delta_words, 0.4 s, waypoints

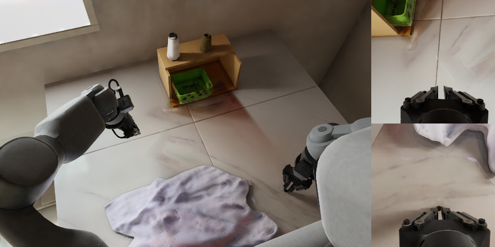R 350 949 357, -5 100 -5, -76 0 65, 10. L -169 869 544, 24 92 30, 39 19 -90, 13. Camera 961, 0 83 56, 100 0 0

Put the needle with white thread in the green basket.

R up 2 tipaway 0 close 10 L left 82 down 11 near 101 tipnear 7 cw 22 tipleft 12 open 2
